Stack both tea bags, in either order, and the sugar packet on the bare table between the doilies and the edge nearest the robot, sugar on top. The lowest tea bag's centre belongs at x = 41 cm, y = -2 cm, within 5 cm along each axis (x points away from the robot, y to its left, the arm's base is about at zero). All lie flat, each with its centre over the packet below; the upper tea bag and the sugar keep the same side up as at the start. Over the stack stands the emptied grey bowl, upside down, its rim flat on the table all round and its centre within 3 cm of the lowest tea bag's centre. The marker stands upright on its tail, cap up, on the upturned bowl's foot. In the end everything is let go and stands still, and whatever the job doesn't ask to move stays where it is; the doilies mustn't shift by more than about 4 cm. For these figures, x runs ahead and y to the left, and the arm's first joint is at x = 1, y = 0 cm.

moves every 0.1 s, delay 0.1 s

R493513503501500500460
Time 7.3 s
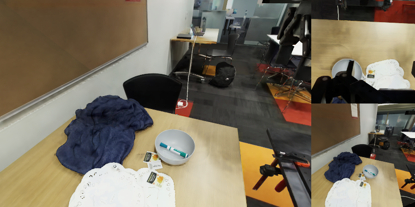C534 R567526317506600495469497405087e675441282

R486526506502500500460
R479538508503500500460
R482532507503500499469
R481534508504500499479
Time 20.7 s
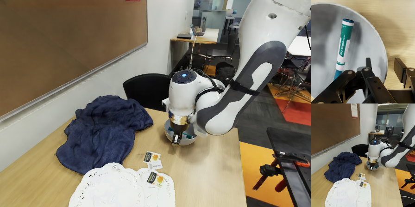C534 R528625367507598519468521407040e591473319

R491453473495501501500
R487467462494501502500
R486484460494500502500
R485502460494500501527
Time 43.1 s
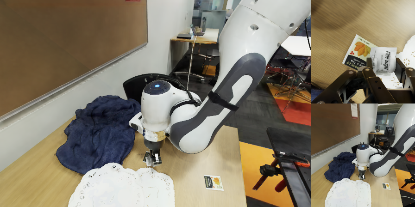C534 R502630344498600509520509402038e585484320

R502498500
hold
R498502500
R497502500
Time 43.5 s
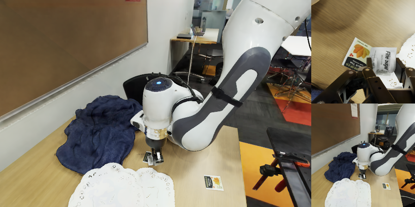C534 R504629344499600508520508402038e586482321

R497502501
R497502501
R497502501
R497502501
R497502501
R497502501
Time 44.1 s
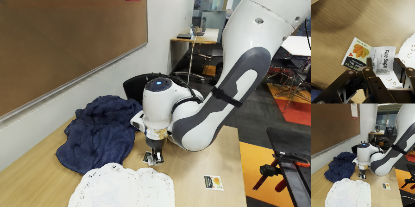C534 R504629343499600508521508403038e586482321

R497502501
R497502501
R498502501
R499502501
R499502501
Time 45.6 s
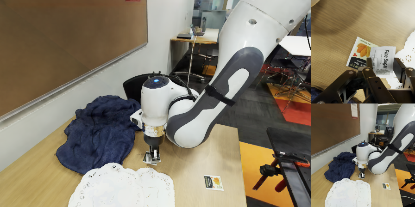C534 R501629347499600505505505400038e585485322

R493507518496526499500
R494507513498521499500
R496509508499516499500
R498510505499513499500
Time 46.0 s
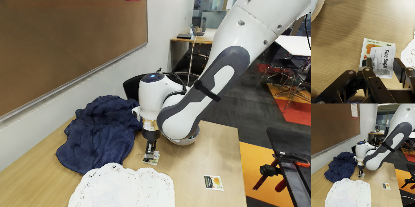C534 R500631351499600501485501401038e584488324

R499511504499512499500
R500511504499512499500
R500508504500510499500
R500507504501507499500
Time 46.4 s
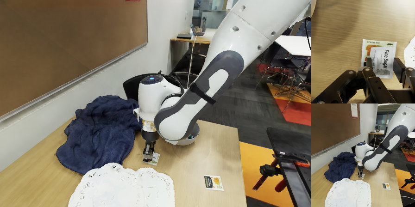C534 R499634351499600499476499403038e584491325

R500506503501505499500
R501505503501504499500
R501504503501503499500
R501502503501503499500
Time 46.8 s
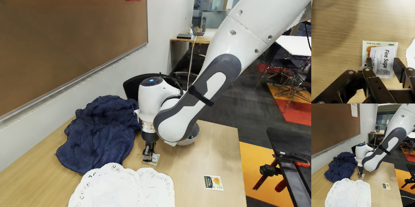C534 R499635352499600499475499403038e583492325

R501501503501503499500
R501501503501503499500
R501500502501503499500
R501501502
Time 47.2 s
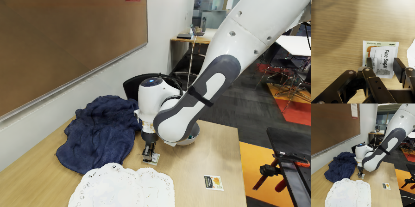C534 R499635352499600499473499404038e583492325

hold
hold
hold
hold
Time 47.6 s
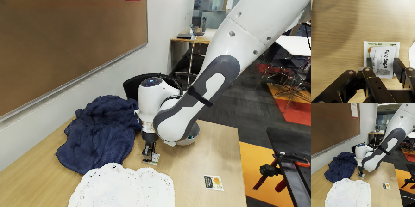C534 R499636352500600499472499404038e583493325

hold
hold
hold
hold
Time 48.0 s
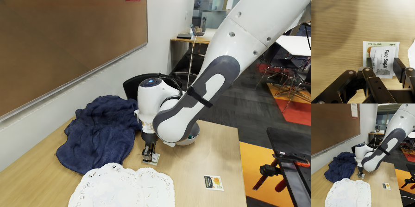C534 R499636352500600499472499404038e583493325

hold
R501500501500501500533
R500501501500502500533
R500506501500501500530
R500511501500501500520
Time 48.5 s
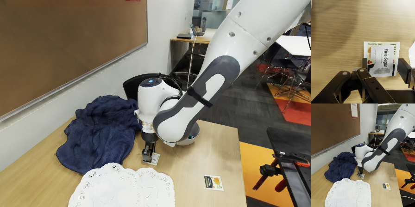C534 R499636352500600499471499404060e583493325

R500513500500500500510
R499512501
R498508501
R497504501
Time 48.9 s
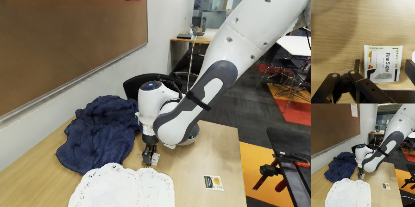C534 R500639352501600499471499404071e582495325

R497501501
R497499501
R498499500
hold
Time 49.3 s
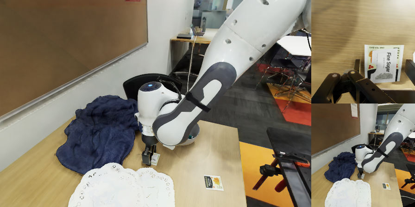C534 R499639353501600499471499404071e582496325

R499500500501500501485
R500500500501500501485
R500492500500500501489
R501486498
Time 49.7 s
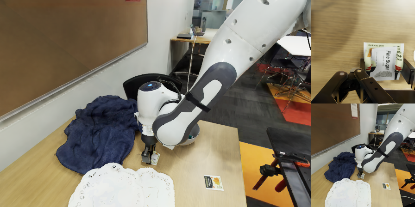C534 R499639353500600500471500404056e582495325

R502469498
R503452498
R505456497
R510466494
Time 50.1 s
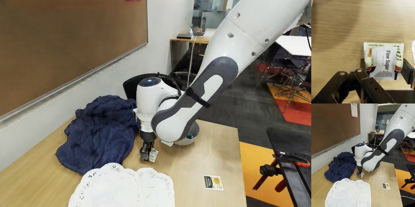C534 R496632355498600502471501404056e583492324

R513480492498501497500
R513490491497501497500
R512494491497501497500
R511494492498501498500
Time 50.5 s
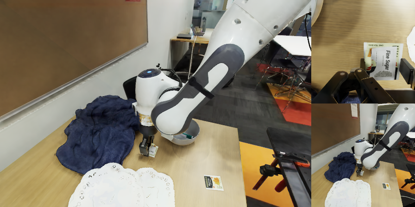C534 R497629354499600502471501404056e584488324

R508493493
R505493495
R503494496
R501497498
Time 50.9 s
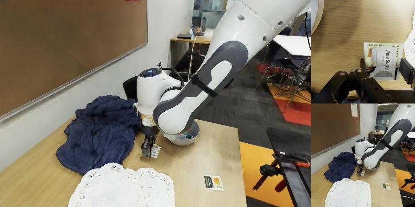C534 R499627353500600501471501404056e585486323

hold
R499502501
R499503501
R498502501
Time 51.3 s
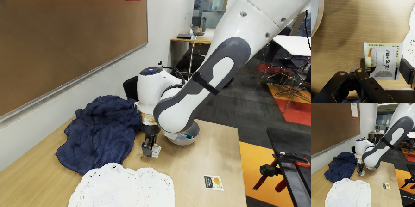C534 R500626352500600500470500405056e585485323

R498502501
R497502500
R497502500
R498502501
R498502501
R498502501
R498502501
R498502501
R498502501
R497502501
R497501502
R497501502
R498500501
hold
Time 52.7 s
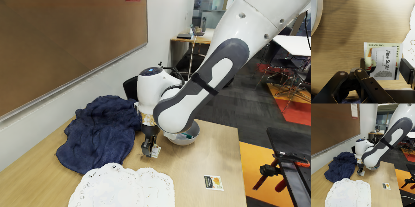C534 R499627353500600500470500405056e585486323

hold
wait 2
R514500494500498500500
R528499487
R531499486500497500500
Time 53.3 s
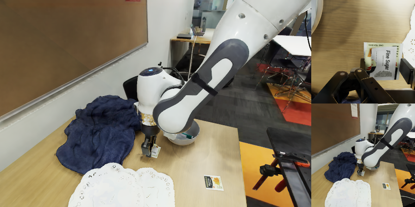C534 R500628352500600500471500404056e585485323

R541495483500497499500
R547490481500496499500
R553487480500496499500
R557486478501496500500
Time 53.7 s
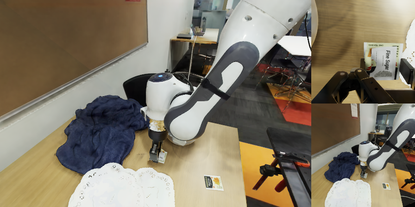C534 R509630347500600499474499403056e587481323

R560486477501495500500
R561486477501495499500
R561486478502495499500
R560486479502495499500
